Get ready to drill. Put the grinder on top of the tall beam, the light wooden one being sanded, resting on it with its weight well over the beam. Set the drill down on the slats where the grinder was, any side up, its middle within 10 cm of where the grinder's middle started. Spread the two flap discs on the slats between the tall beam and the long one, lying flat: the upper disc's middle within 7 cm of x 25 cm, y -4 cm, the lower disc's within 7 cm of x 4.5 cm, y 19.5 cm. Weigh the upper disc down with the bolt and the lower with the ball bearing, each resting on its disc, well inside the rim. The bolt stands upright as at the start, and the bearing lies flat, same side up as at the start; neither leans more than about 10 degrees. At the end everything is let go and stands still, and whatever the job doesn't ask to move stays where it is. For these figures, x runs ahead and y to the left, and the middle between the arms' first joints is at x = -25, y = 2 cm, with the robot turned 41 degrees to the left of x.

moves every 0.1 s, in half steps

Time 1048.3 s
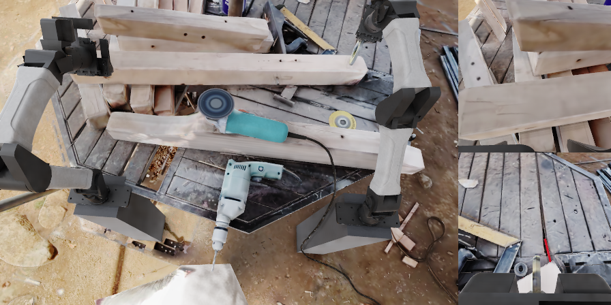C566 R619680433525574562593501462010 L404675396503568574600500495074

R515512503
R511512503
R507512505
R503512510
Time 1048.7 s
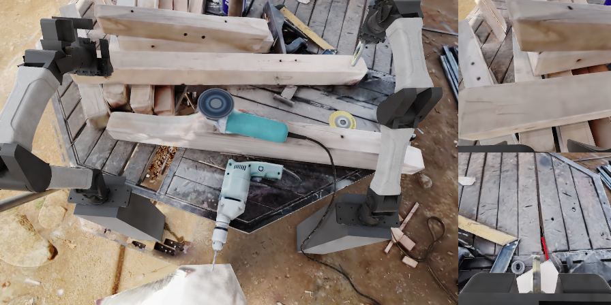C566 R621680431525575561593500462009 L404675396503568574600500495074

R499510512
R499510512
R499510512
R500510509
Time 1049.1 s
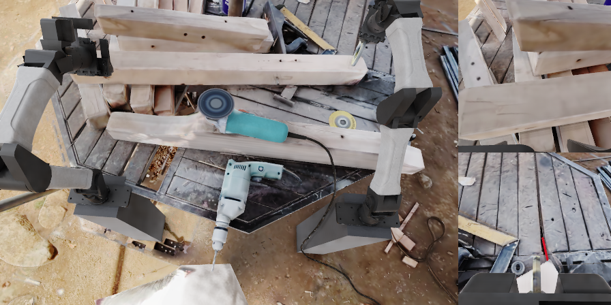C566 R621680432525575561593500462009 L404675396503568574600500495074

R499510507
R499510507
R499510507
R498510505
